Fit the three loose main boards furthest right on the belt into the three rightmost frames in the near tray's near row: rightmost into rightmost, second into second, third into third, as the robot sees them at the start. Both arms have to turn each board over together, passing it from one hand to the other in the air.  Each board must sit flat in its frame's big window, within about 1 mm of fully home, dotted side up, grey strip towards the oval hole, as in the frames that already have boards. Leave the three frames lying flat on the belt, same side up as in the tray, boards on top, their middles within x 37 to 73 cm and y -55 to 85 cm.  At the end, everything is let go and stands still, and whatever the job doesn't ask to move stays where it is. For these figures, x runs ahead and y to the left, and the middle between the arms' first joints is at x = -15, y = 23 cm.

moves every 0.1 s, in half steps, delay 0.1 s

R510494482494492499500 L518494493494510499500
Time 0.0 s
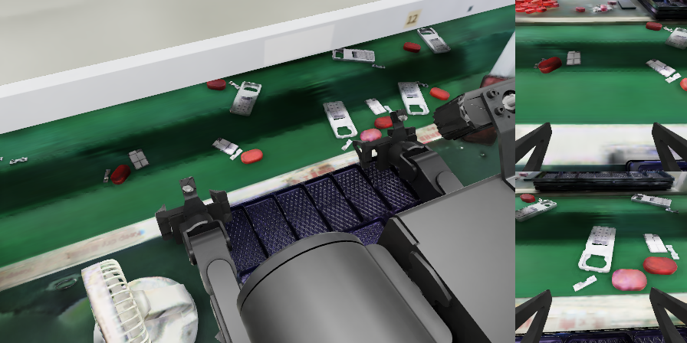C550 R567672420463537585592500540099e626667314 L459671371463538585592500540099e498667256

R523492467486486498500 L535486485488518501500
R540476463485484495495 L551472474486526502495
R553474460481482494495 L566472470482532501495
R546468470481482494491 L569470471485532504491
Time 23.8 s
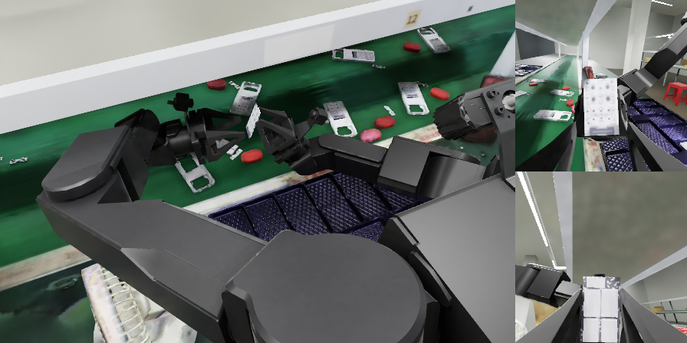C550 R496630394439421493481506598037e595645374 L489636392597487520519494402050e440599324

R505496504 L500490504
R504498502 L499494502
hold
hold
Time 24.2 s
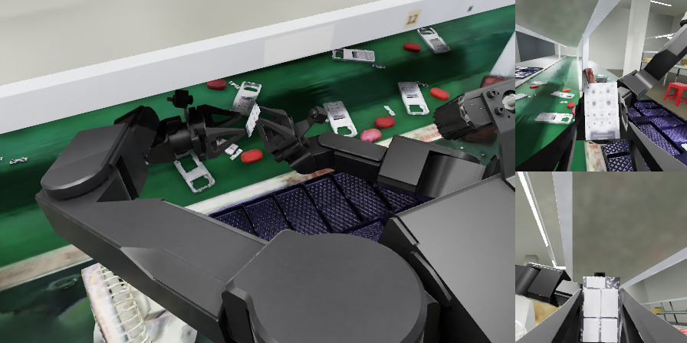C550 R496630394439421493481505598037e595645374 L489635392597487520519495402050e440598324

hold
L508496501496496494500
L513494501496492489500
L510504493497496492500
L509518489493498495500
L506518492494498499500
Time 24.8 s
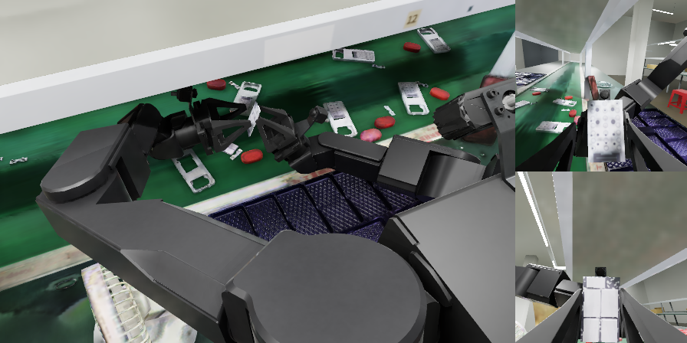C550 R496629394439421493481505598037e595645374 L493631394596481523522493403050e440599324

L508514492e500496500
L509510495e501494503
L505518489496502505500
L498504495
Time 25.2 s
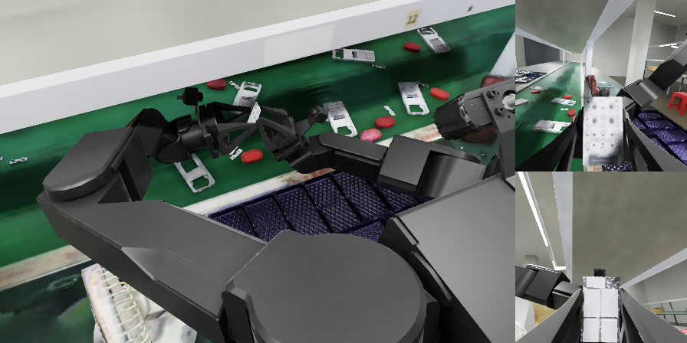C550 R496629394439421493481505598037e595645374 L495632394595481523522492403050e441599324

L495504496
L493506495
L493508495
L493508495
L493508497
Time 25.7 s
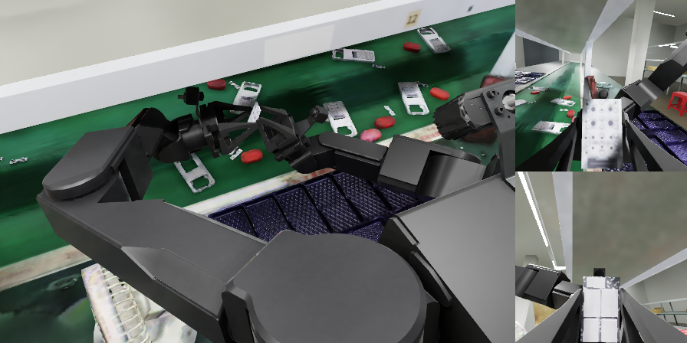C550 R496629394439421492481505598037e595645374 L495632394596481523522492403050e441599324

L495506498
L498504499
L498504499
L498502499498500499495
L498502499498500499495
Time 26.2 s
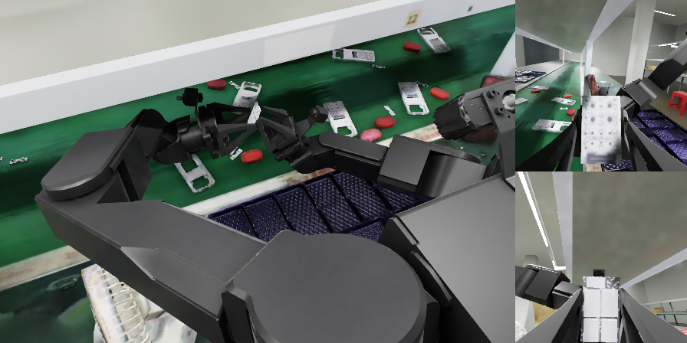C550 R496629394439421492481505598037e595645374 L495633394596482523522492403049e440599324

L500502500500500500491
L500500500500500500491
L500502500500500500491
L500500500500500500491
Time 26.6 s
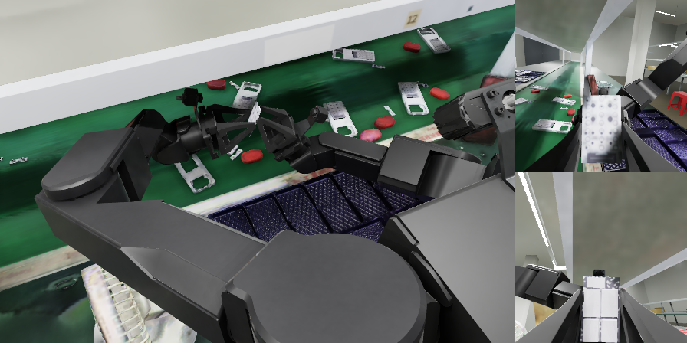C550 R496629394439421492481505598037e595645374 L495633394595481523522492403038e440599324

L501502498500500500491
L500500500500500500495
L500502500500500500495
L500500500500500500495
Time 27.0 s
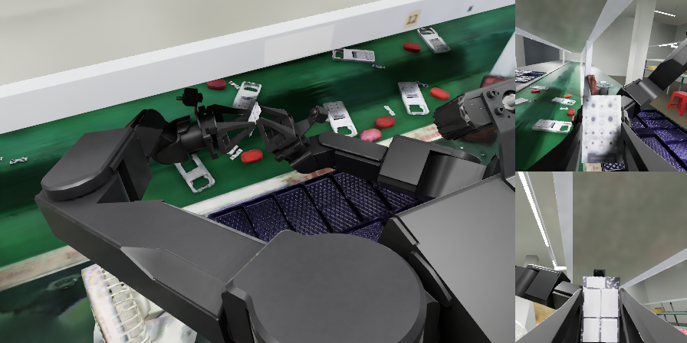C550 R496629394439421492481505598037e595645374 L495633394595481523522492403037e440599324

L501500498500500500506
L500500500
hold
R499500502500500500515
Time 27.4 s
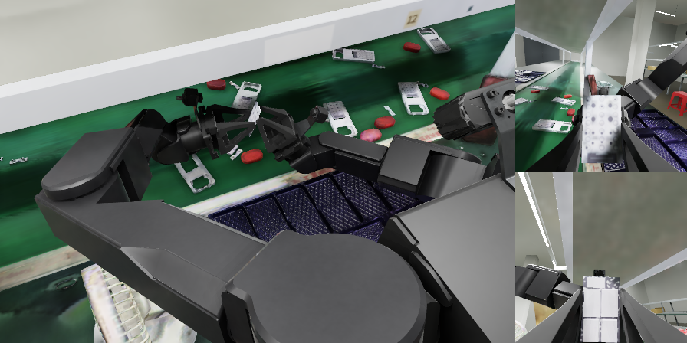C550 R496629394439421492481505598037e595645374 L495633394595481523522492403037e440599324

R499500502500500500515
R499502502498500499510
hold
hold
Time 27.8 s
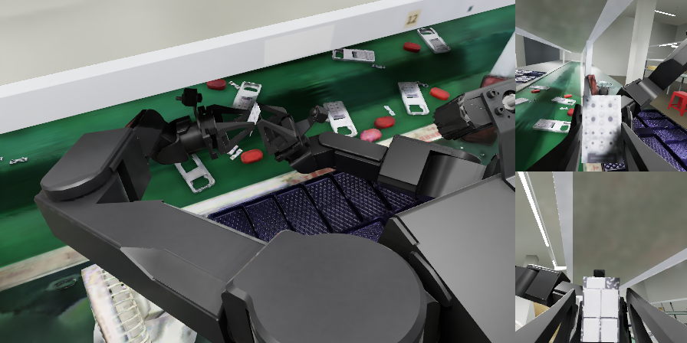C550 R496629394439421492481505598050e596645375 L494633394595482523522492403037e440599324

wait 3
R509512500 L494502499
R517524501 L486504496
R528526495505498489500 L466514498496494505500
R536530487508496477500 L443524501490486509500
R542508468510490472500 L437528509484476512500
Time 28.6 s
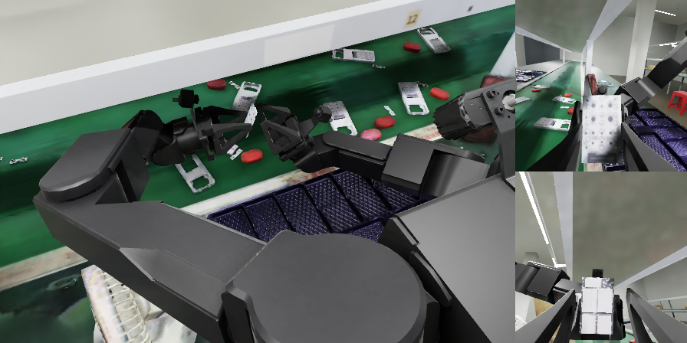C550 R500633395434426490481503598050e601645375 L490635393595485526525490404037e439598322

R532484453511488470500 L446530513482472512500
R527460444514486473500 L461534509481476513500
R523458442513486475500 L468532512480474511500
R521464442514486473500 L473536508478476515500
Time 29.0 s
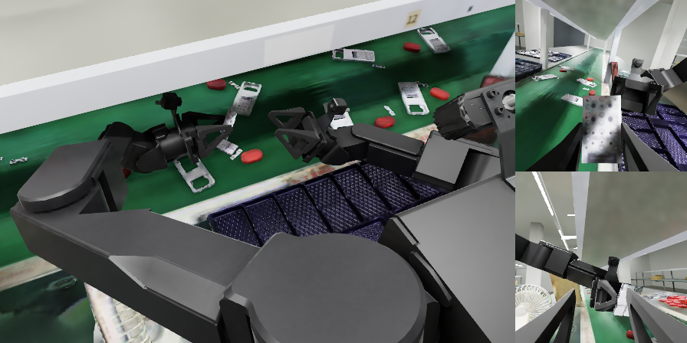C550 R505630388418447479475501597051e616643376 L479641397588498548547480414037e435597317

R519466441513488471500 L478532506479476513500
R519468436513486471500 L482524507479476513500
R518464434513484471500 L484518511480476511500
R514468434514486469500 L487518510482478512500
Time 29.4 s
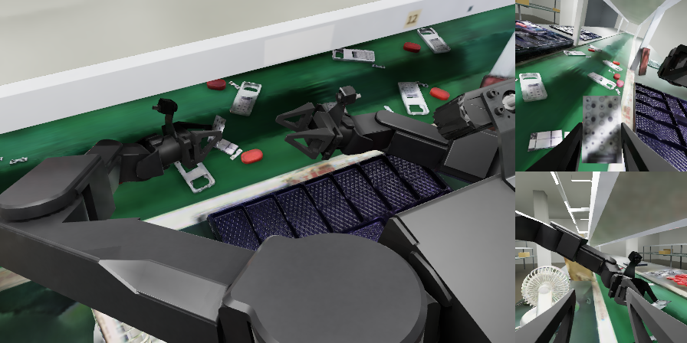C550 R508627378409471471469502595051e626638378 L473648400575516565566473430037e432594312

R514462434516488470500e527468518 L488520508481476509500
R514468429514488469500e521470518 L490520509479476508500
R515474426513486471500 L489520506479476508500
R514482423514486469500 L492516509482476507500
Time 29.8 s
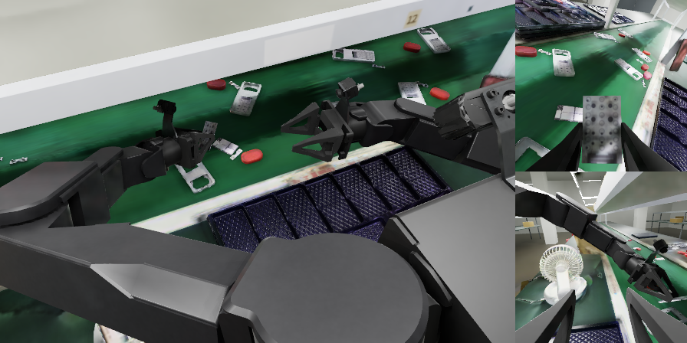C550 R510624368407499464464503593051e631632381 L467655403557533575582469451037e430592309

R511486424514490469500 L493516506482476507500
R512498413512490468500 L493516506480474506500
R512504409509490469500 L495514507481474505500
R512512409508490471500 L498510505482478505500
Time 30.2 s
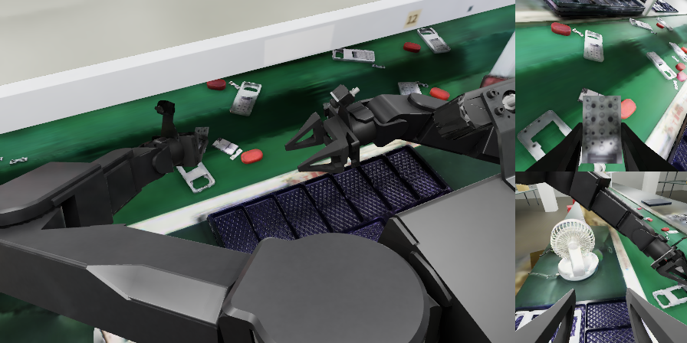C550 R512626356411527464464505593051e630628384 L462661405537548579592469476037e429591308

R510516408508490473500 L499510506482480505500e501502503
R503508423505490483500e461518498 L508502508489486504500e501504503
R502510426506492485500e459524495 L510494511494486499500
R504528432507498479500 L509512504487482501500
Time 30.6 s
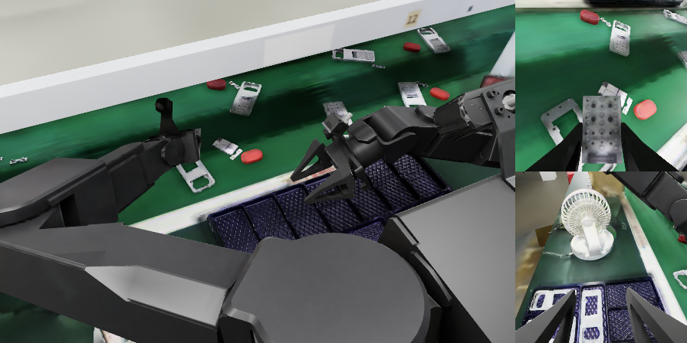C550 R514630346418546467465506594051e624630385 L458663406522559578596472494037e430590308

R506530417504492480500 L512510507488486503500
R508532416504492482500 L521504511490488502500
R510538423506494481500 L515502511488486501500
R511544420504494480500 L512500512488486503500
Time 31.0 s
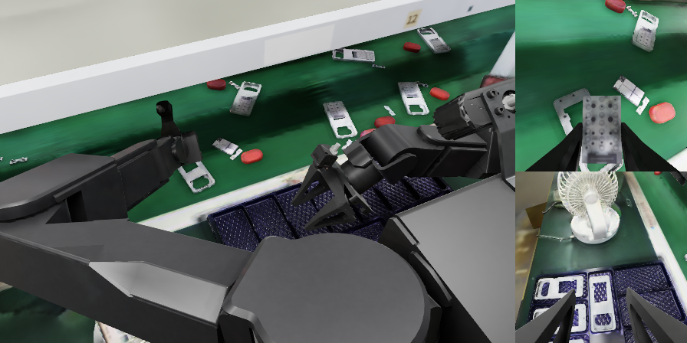C550 R515638335427561470467506594051e616634384 L456668405508568573596476511037e431591311

R507524440500494489500e467534477 L512490516497492503500
R510526443500492489500e472534475 L517490516496494500500
R514540447507496484500 L506498511490486502500
R516548428506494481500 L505496518490484507500
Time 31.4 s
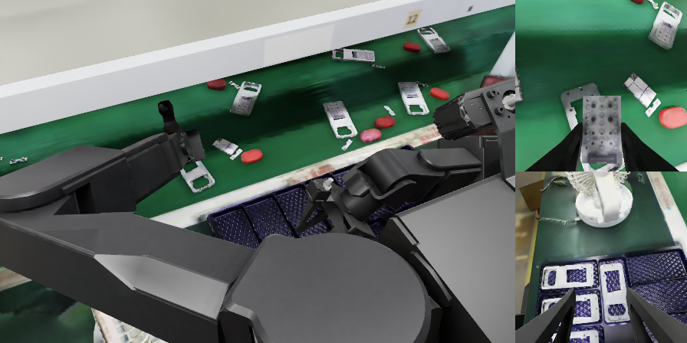C550 R517647327435571474468505594051e610640380 L454669405498573568595481524037e433590314

R511526441500494489500 L515490520495492502500
R516528448503492488500 L515492520496492500500
R523542453512494483500e467506494 L498498514491484505500e516506524
R526554435508490482500e458508490 L501498518490484507500
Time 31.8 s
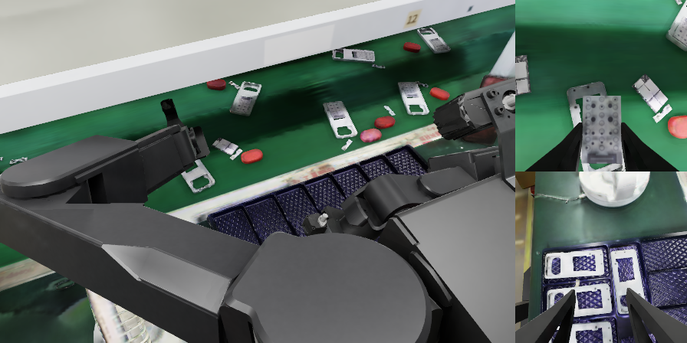C550 R521655319444580478468504595051e605644377 L454670406488578561593487535037e435591319

R516532453505488489500 L509496519497490503500
R516536470507492490500 L507508514493490501500
R521548472510494487500 L497516507489484504500
R525558463507492484500e474504495 L497514512491484505500
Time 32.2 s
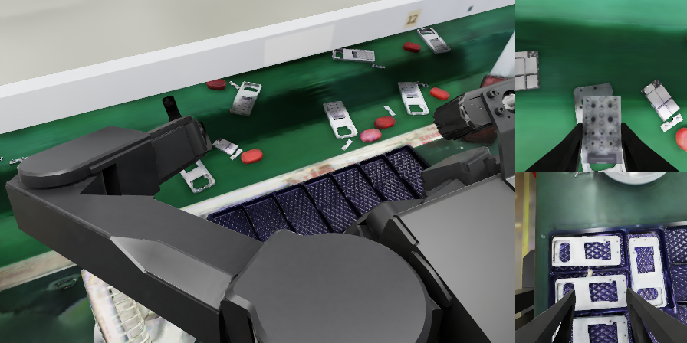C550 R525663313452586481463500593051e601645375 L452671408479581555589493545037e438591323

R519548467504494486500e470498500 L508510512493488501500
R509538480508494492500 L506518511493492501500
R500530496507496499500 L505524509495492502500
R501530494 L503528503495492502500
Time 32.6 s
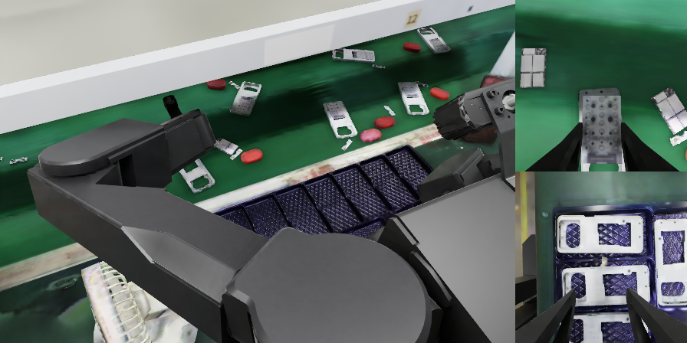C550 R529671308458589481461501592051e599645375 L451673410473583550586497551037e441593327

R504528495502498496500e485490509 L507530499495496498500
R504526495e479486513 L507524499496496498500
R505522498506496496500 L504520500
R503520499504498495500 L511522500496498498500
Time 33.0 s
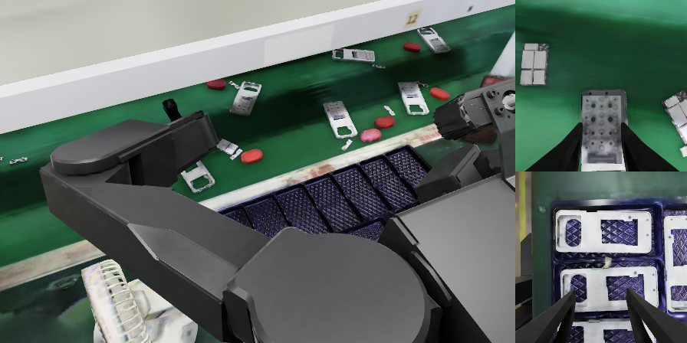C550 R529675308460590482460501592051e597644376 L451677409471583547584499554037e443594329

R502518495 L511522500496496500500
R502518495 L510520502
R502514495e481488509 L513516501
R501510498e478486510 L509514500
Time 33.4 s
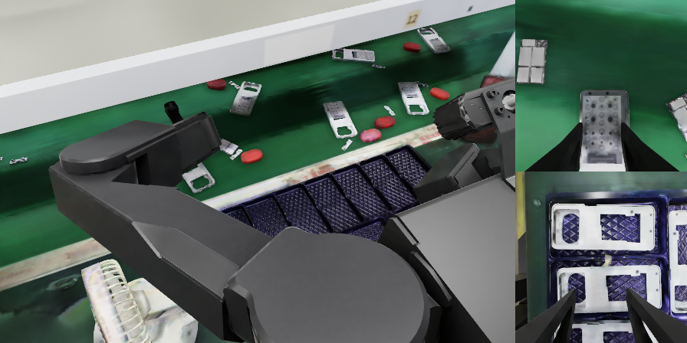C550 R530677307460590482461501592051e597644376 L451679409470584545584500555037e445596331

R500506500505494498500 L509510500
R495500498 L509510500
R493500495 L512510499
R495502496 L512510499
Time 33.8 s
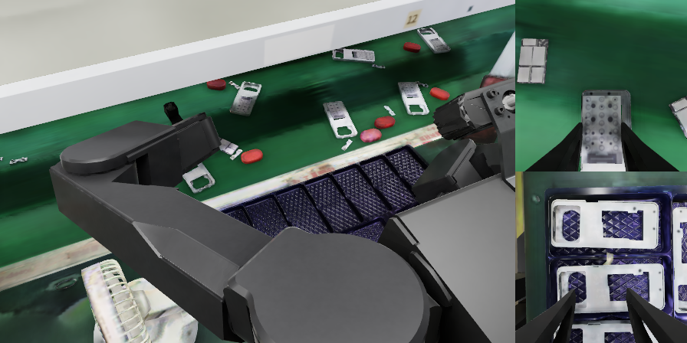C550 R530678308461590483460500592051e595643377 L451679409470584545583500555037e445596331

R497502497 L511508500
R500500500 L506504501
hold
hold
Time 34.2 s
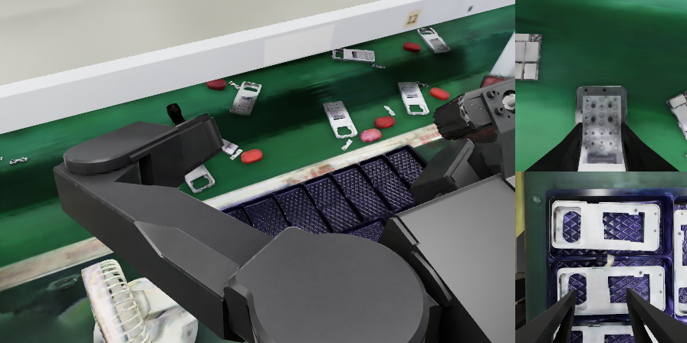C550 R530678307461590483459499591051e595642377 L452680409470584545584500555037e445597331

hold
hold
R506520496 L493502506500498500490
R511536496 L491506511
R515538500 L492504509
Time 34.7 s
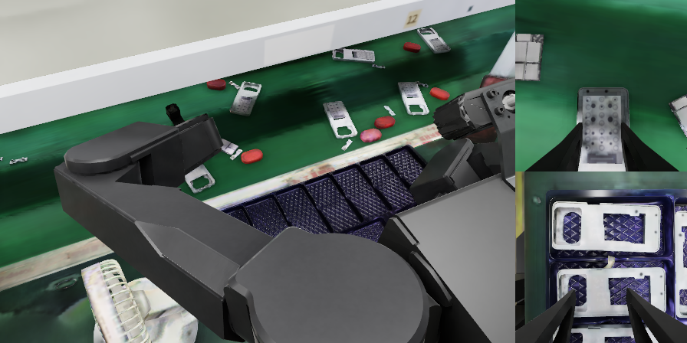C550 R529680307460590482458499591051e595642377 L451680410469584545583500556037e446597331

R514534504 L498508504
R511532500 L501514503
R509526500 L502516501
R510522502 L502514501
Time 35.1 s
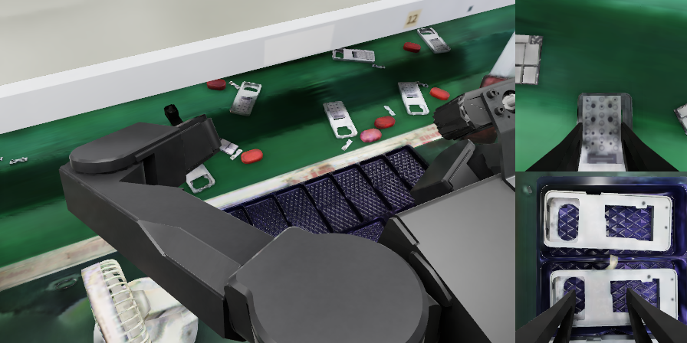C550 R530684307461590483459499591051e596643377 L450683411470584544583500556037e447598332

R508514501 L499510502
R510512502 L497510501
R511508500 L499504502
R509508500
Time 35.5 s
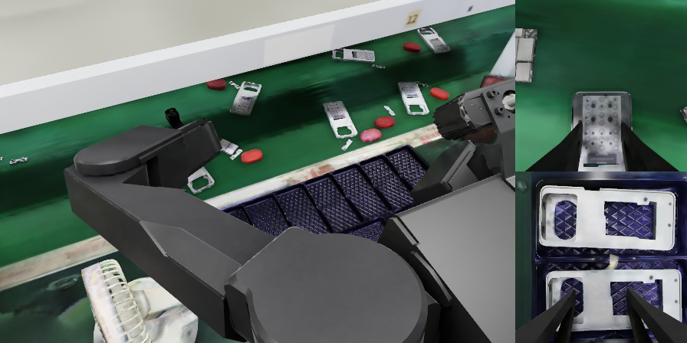C550 R530685307460590483459499591051e596643376 L450684411470585544582500557037e447599332

R509508500 L499502502500502500514
R509508500 L499502502500502500512
R508506501 L499500502502502501508
R504502502
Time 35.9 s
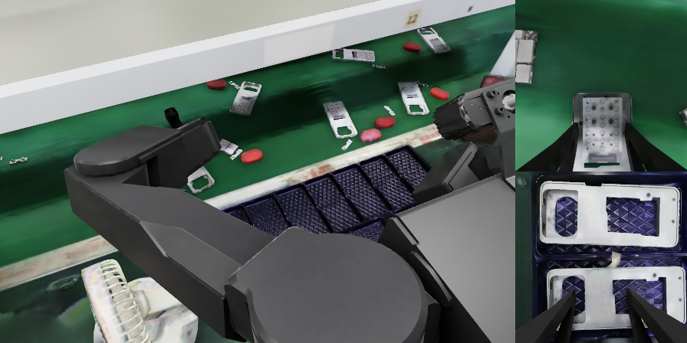C550 R531686307461591483459499591051e597644376 L450684411470584544582500557046e447599332

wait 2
L501498498
L501494498
L503490499
L504484500
L504478502
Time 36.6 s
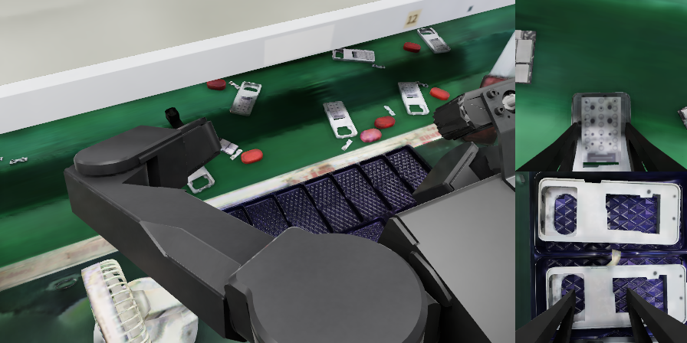C550 R531686307461591483459499591051e597644376 L451684411471584545583499556046e447599332

L501476503
L497480503
L495480507
L492480508
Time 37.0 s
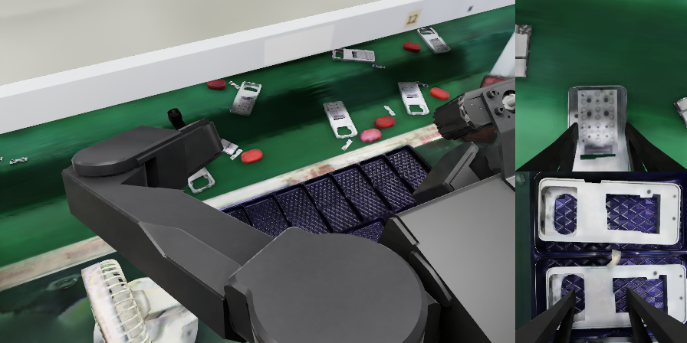C550 R531686307461591483459499591051e597644376 L452684410472585544583499555046e447599332

L492480508
L490484507
L494490504
L497496501
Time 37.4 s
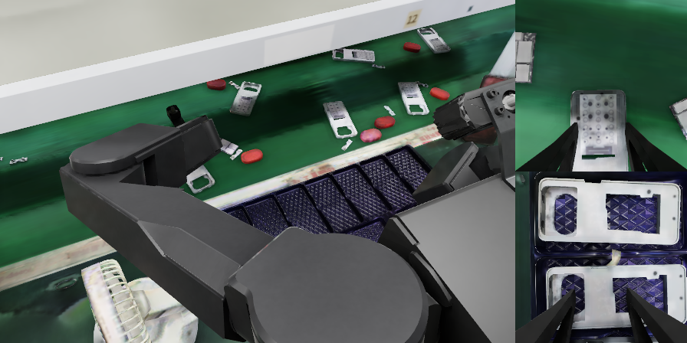C550 R531686307461591483459499591051e597644376 L451682411471584545583499555046e446598332

hold
hold
R500500500498500499464 L496498500500500500467
R500500500498500499464 L495496498500500500467
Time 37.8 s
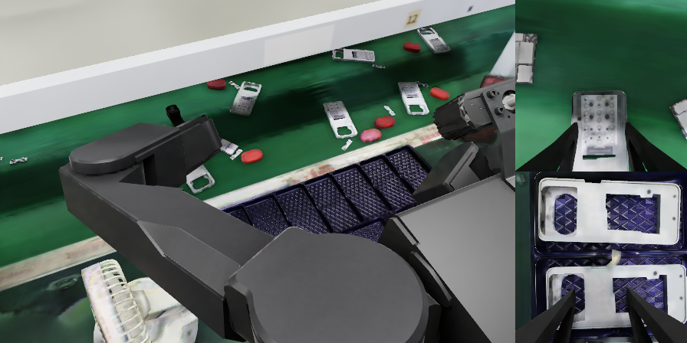C550 R531686307461590483459499591037e597644376 L451682411471584545583499555033e446598332

R500502500500500500478 L494502499500500500481
R500500500500500500490 L497508501
R500500500498500499490 L498514499
R500500500498500499490 L500518500
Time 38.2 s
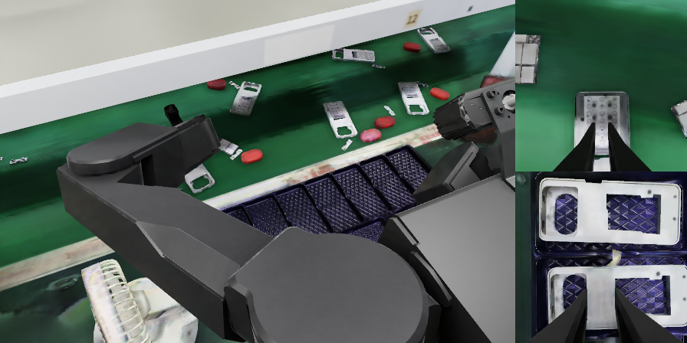C550 R531686307461590483459499591026e597644376 L451681411471584545583499555013e446597331

L499522497
L499524497
L502524495
L507522494
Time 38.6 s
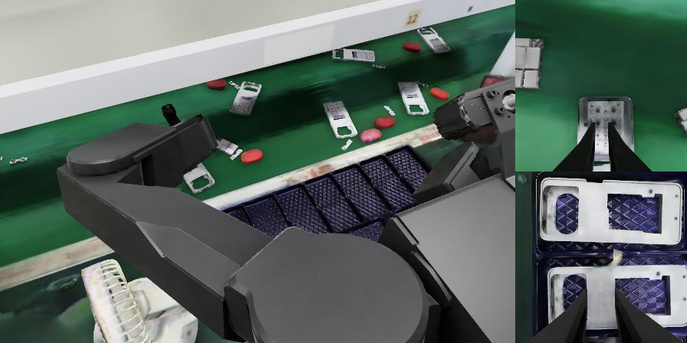C550 R531686307461591483459500591026e597644376 L449682411470584545583499556013e446598331

L511520496
L510518498
L511518496
L511518496
L508514497
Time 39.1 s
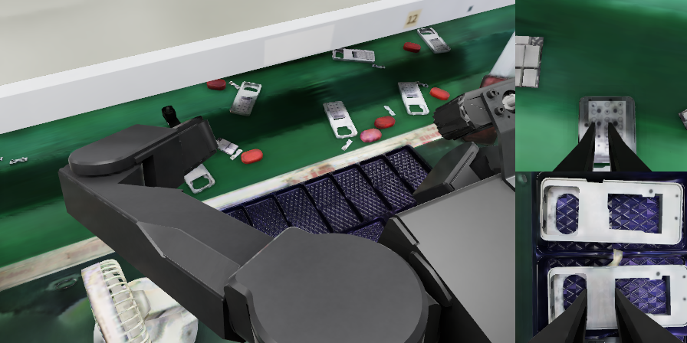C550 R531686307461590482459500591026e597644376 L449683411470584545583499556013e446598332

L505510498
L505508498
L503504497
L503504497
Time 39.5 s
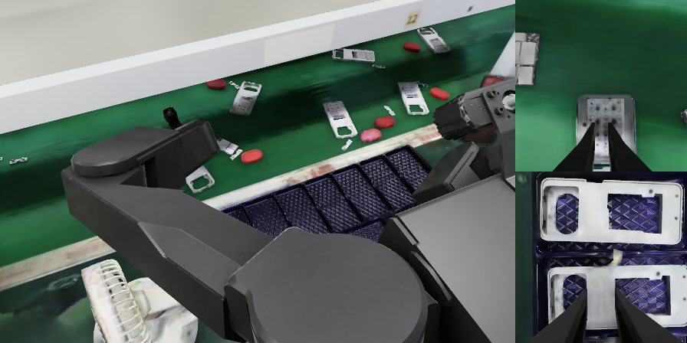C550 R531686307461590482459500591026e597644376 L449684411470584545583499556013e447599332

R493492501500500500505 L501500498
R488484503 L498496499
R487472501 L496482498
R490462498 L495468498
R490438493499498506500 L496462500
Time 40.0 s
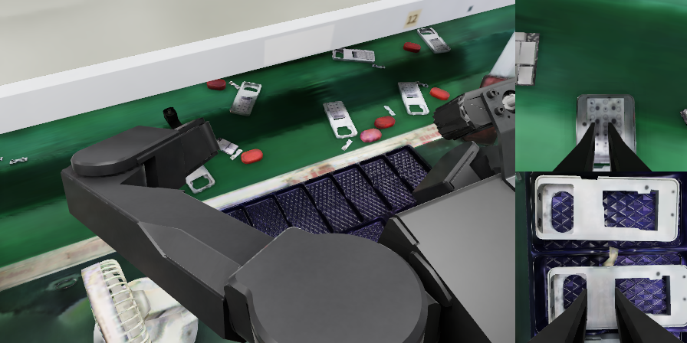C550 R531684308464592483460501592026e597643377 L451684410471585544583499555013e446598332

R489422491499496506500 L493460506
R487416505497496507500e464464528 L480452506504498502540
R484418521494498508500e473448543 L476450505505498502540
R486438551497498507500 L473456501505498502531
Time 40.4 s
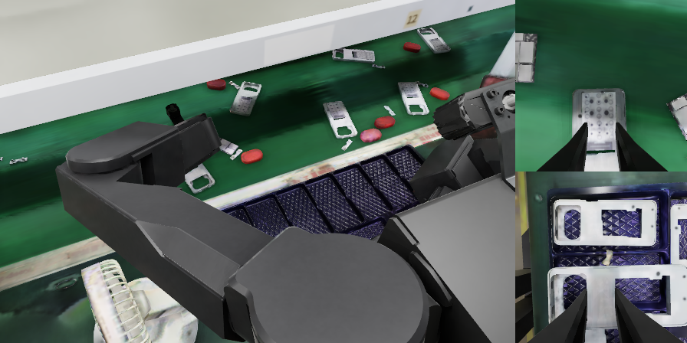C550 R530672311464591481460503592026e595638381 L451679410472585545584499554046e445596331

R491458561496500505500 L476462500506498501512
R498476574497504501500 L476464500506498501500
R496482575497504503500 L473466501506498501500
R491488579498504504500 L471468502508498501500
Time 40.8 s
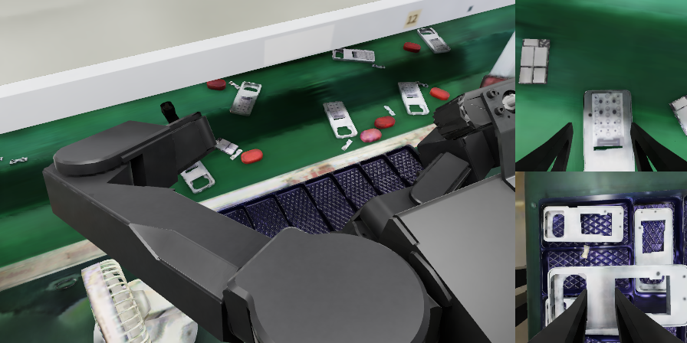C550 R530665321462589475459508591026e601627390 L449678409472584545584499555057e443595329

R493498585500504500500e548444530 L469470502508498501500e480494476
R494502589501506498500 L471474501509500500500
R494502589501506498500 L474482499510498498500
R494504587500504500500 L476498490
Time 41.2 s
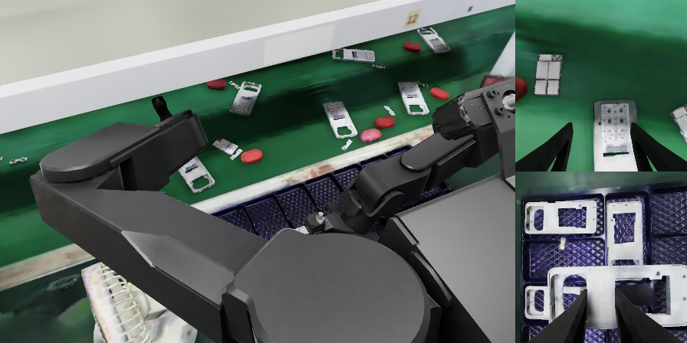C550 R530665336463588472460512591026e610617395 L444674409471582550584497554057e440594326

R496506588500504500500 L476498490504500500500
R497508591 L473492497506500501500
R498508589501506498500 L468494493
R499506587 L469496495
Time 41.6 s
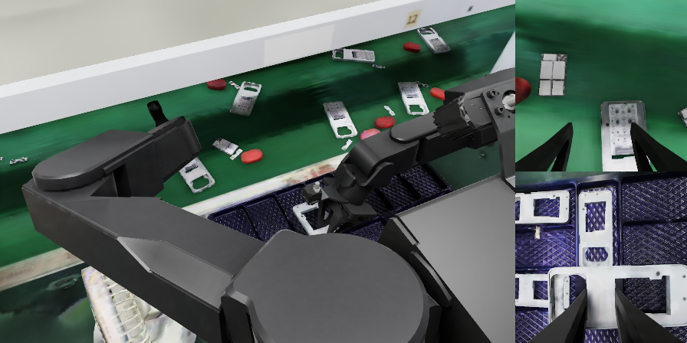C550 R530666350463587469460515590026e618610397 L443676408473581551585495553057e439595323

R499508591504502500500e525480502 L469494497504498500500
R500508590e521484503 L460494496
R501508588 L456494496501494503500
R506508586 L459492499
